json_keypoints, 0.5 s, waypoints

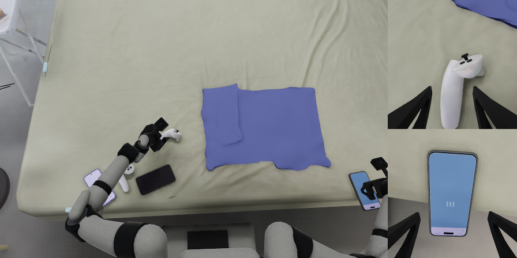R 263 -663 62, 16 1 -99, 20 -98 2, 89. L 540 179 60, 51 -50 -70, -77 -63 -11, 54. Camera 46 46 1167, 42 0 -91, -4 -100 -2
{"right": {"points": [244.7, -664.2, 181.0, 252.5, -609.0, 61.5, 274.1, -716.1, 63.4]}, "left": {"points": [479.3, 239.7, 143.9, 511.7, 156.2, 55.8, 568.8, 202.6, 64.0]}}

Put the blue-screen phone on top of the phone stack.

{"right": {"points": [242.0, -668.0, 152.4, 254.6, -611.1, 34.2, 268.6, -719.3, 33.9]}, "left": {"points": [479.2, 241.3, 177.5, 511.1, 158.3, 88.5, 569.1, 206.1, 96.9]}}
